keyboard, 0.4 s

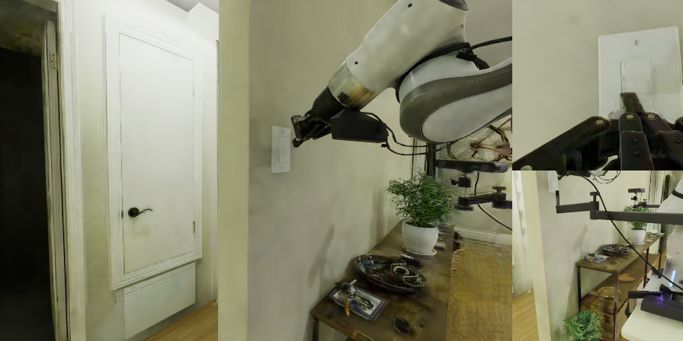R 106 -45 551, -39 49 77, -89 -1 -45, 0. Camera 531, 0 5 100, 100 -1 0

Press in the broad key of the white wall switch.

> a13 f5 w15
